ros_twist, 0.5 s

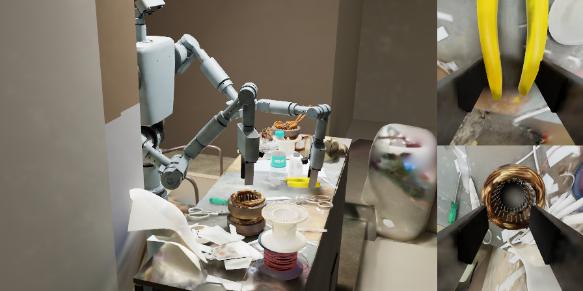R 480 -180 191, -1 0 -100, 49 -87 0, 50. L 635 221 32, -10 -2 -99, -27 96 1, 57. Camera 948 -1737 902, -32 88 -34, 94 34 0

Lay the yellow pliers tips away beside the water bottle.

right_twist: {linear: {x: 0.000, y: 0.000, z: 0.000}, angular: {x: 0.00, y: 0.00, z: 0.00}}
right_gripper: {position: 0.049}
left_twist: {linear: {x: -0.017, y: -0.032, z: 0.183}, angular: {x: 0.07, y: 0.00, z: 0.73}}
left_gripper: {position: 0.045}
